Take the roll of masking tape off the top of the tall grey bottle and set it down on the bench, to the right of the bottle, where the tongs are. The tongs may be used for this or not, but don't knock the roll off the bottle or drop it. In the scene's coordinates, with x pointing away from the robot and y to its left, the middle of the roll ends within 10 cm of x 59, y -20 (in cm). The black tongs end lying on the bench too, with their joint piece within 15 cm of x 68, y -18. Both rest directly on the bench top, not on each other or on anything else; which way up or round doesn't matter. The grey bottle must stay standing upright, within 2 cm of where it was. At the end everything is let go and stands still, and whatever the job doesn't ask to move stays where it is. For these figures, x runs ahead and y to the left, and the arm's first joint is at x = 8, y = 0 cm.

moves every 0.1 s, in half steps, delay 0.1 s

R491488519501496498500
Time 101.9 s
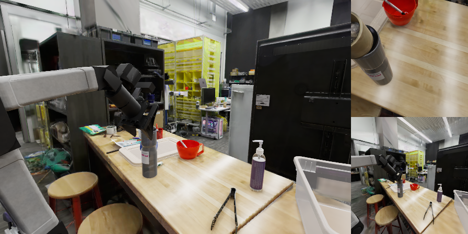C512 R471551401538569561585499448074

R484478539501490496500
R476468561504482493500
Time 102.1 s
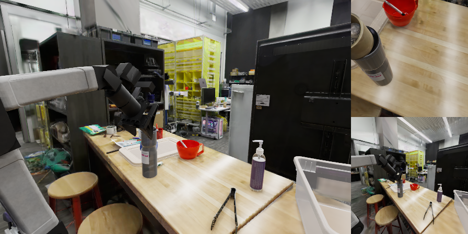C512 R470549402539568563586498449074

R470474575499476492500
R478494563495478493500
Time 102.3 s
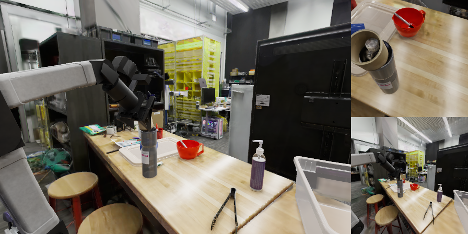C512 R468544407537564568589498454074

R483500557494480492500
R487502549492482491500
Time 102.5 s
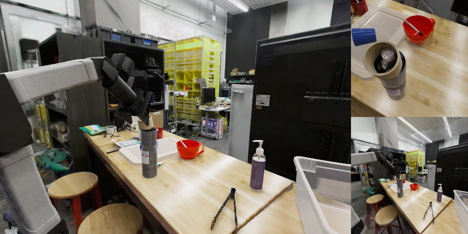C512 R465541413534562571591497459074

R488500548494482492500
R489502543492484493500
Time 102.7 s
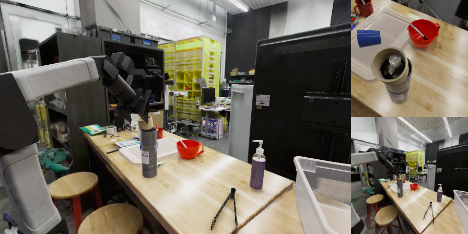C512 R464539416532561573593495463074

R494510529491488495500
R492514525491490498500
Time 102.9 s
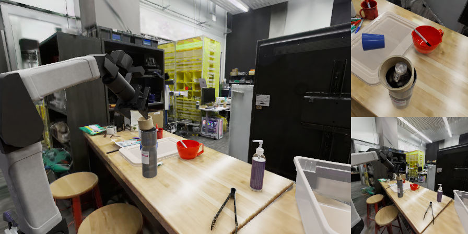C512 R463537419531559574594493466074

R492520522490492499500
R492520522490492499500
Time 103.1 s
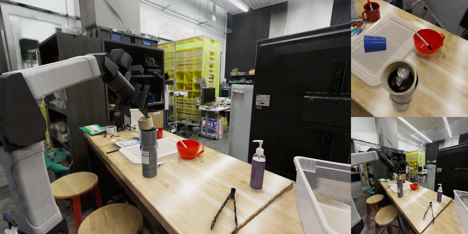C512 R463536421530558575594492468074

R492522522490494499500
R490524521487494500500
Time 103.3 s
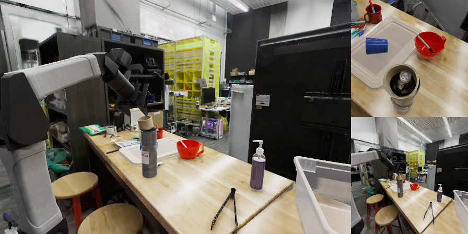C512 R463535422530558576595492469074

R492524522487494500500
R494526516487496500500
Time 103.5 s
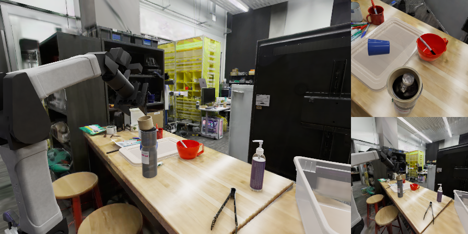C512 R462534424529557577595492470074

R498532506486498501500
R500536500486498501500
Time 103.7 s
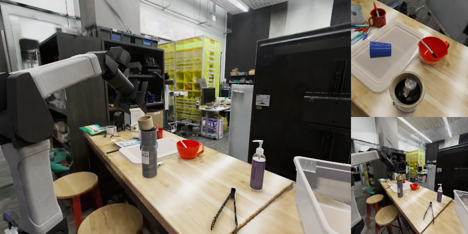C512 R461533425528556578595491471074

R500536500486498501500
R500536500486498501500
R500536500485498503500
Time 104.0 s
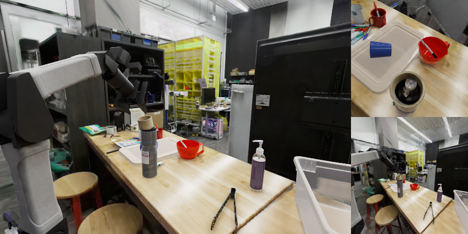C512 R461533425528556578595491472074

R500534500486500501500
R500530497487500502500
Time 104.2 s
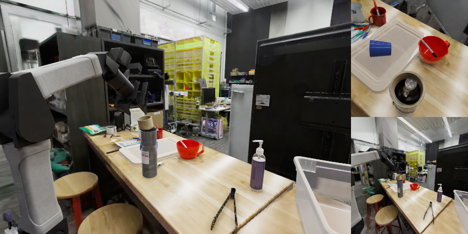C512 R461535426528558577596491472074

R498516496492500501500
R498506493
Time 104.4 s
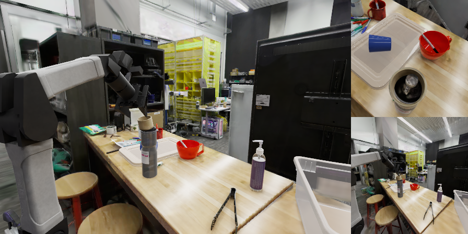C512 R461537426528560575596490472074

hold
hold
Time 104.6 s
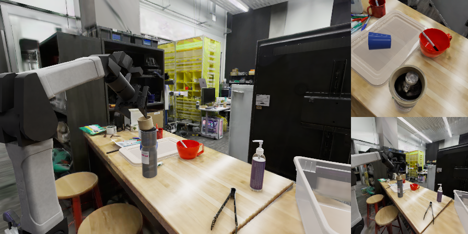C512 R461538425528561574596490473074

hold
hold
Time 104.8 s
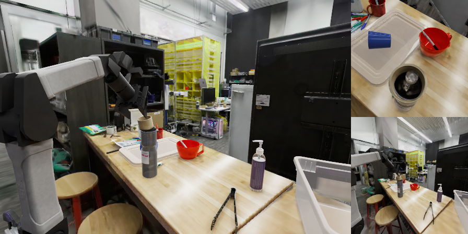C512 R461538425528562573596490473074

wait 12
R504506520
R509514539
R516526561504500501500
R522534572
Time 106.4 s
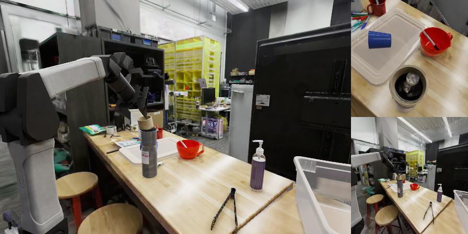C512 R461539426527562573596490473074

R522524564507500501500
R520516559508500499500
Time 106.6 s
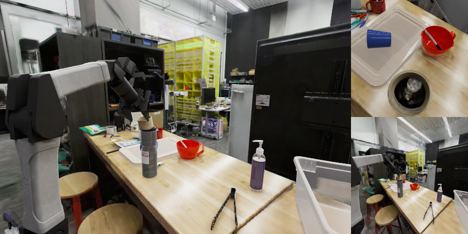C512 R463543431527564572596490473074

R518506555511500499500
R518500553513500498500
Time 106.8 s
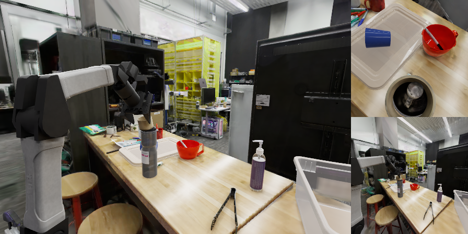C512 R464546434526565571596490474074

R518498550513500498500
R515496544511500499500
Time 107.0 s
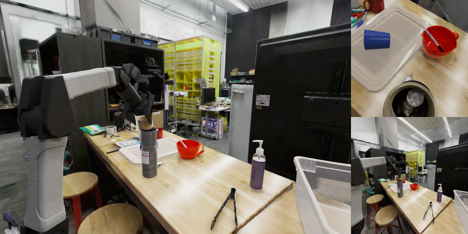C512 R464547436527565572596490473074

R513496540511500499500
R511496536511500499500
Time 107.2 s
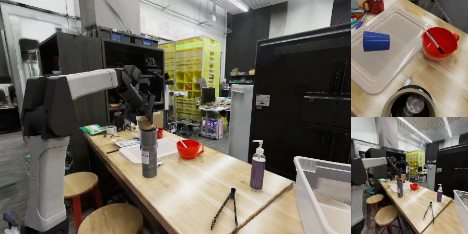C512 R465548438527564572596490473074

R512496535508500499500
R511498536508500499500
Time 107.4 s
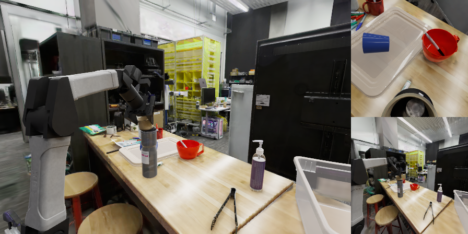C512 R466548440527564572596490473074

R511502536508500499500
R509502526507500501500
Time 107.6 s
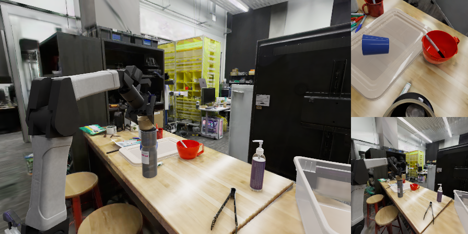C512 R466548441527563573596490473074

R507498522507500501500
R506496521507500501500
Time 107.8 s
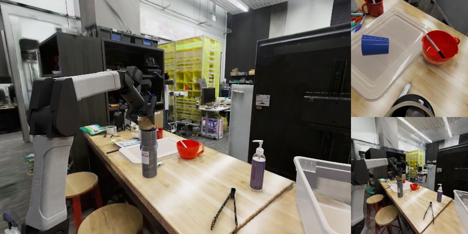C512 R466549442527563573596490473074

R507494519508500499500
R507494519508500499500
R507494519508500499500
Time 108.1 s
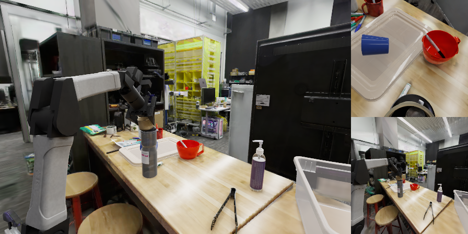C512 R466549442527563573596490473074

R505496515506500500500
R504500511
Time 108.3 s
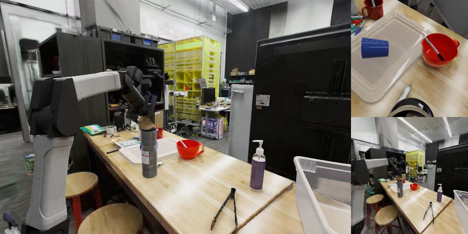C512 R467549443527562574596490473074

R503500505
R502496501
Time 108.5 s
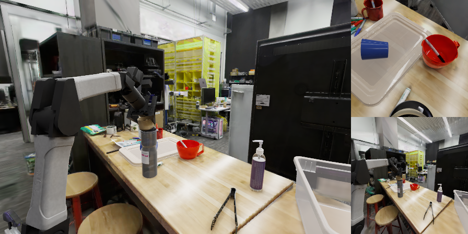C512 R467549444527561574596490473074

R500494500
R500496500
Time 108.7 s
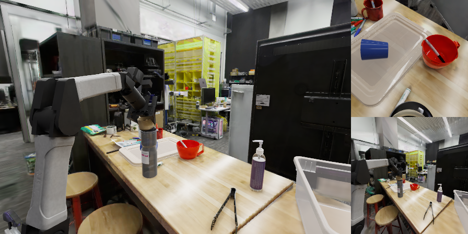C512 R467549444528561574596490473074

R498498499
hold
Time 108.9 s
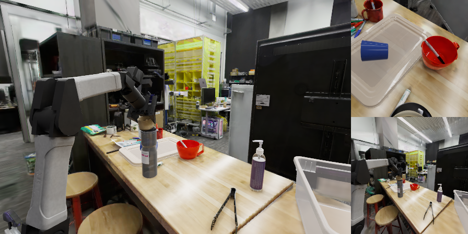C512 R467548445528561575596490473074

R498500499499500502493
R498500499499500502493
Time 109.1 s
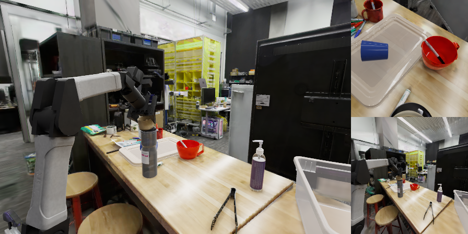C512 R467548445528561575596490473072

R498502499499500502487
R497506497499500502487
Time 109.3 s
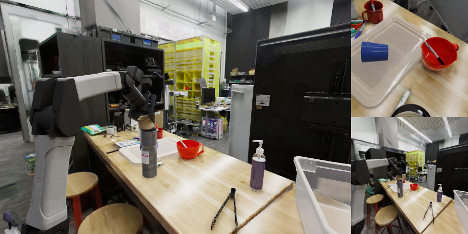C512 R467548445528560575596490473064

R498508496497500503487
R498508496497500503487
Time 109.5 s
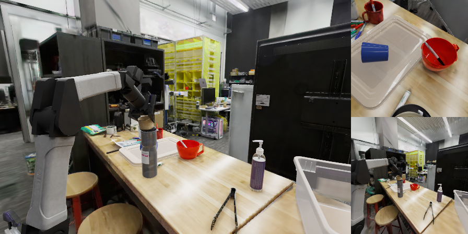C512 R467547445528560575596490473062

R498508496499500502487
R497508497499500502493
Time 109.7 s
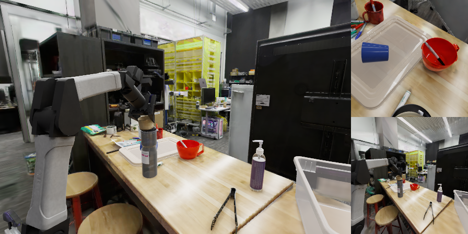C512 R467547445528560575596490473061

R497508497499500502493
R498508496499500502493
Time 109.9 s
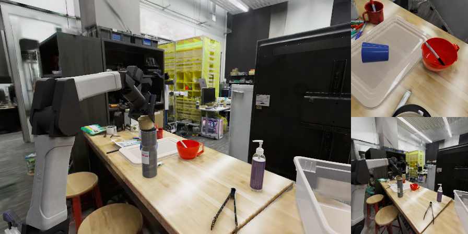C512 R467547445527560575596490473061

R498508496
R497508497
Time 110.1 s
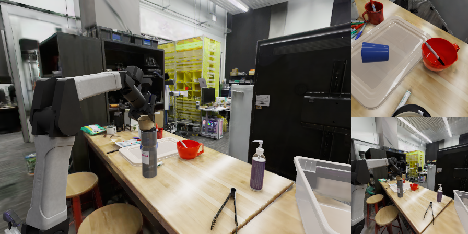C512 R467547445527560575596490473061

R497508497
R497508495
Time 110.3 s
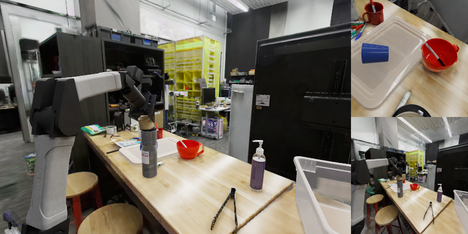C512 R467547445528559576596490473061

R498508493
R495508493
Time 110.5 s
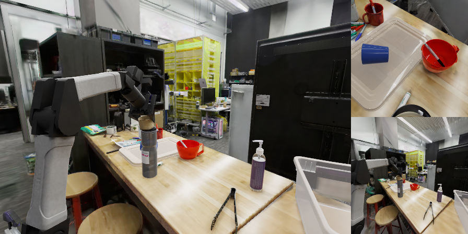C512 R467547445528559576596490473061

R497508495
R497508495
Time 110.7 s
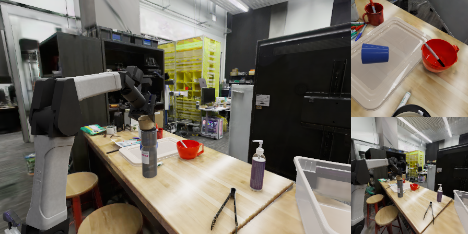C512 R467547445528559576596490473061

R498508496
R498508496
R497508497
R497486497
R497466497
R501432496
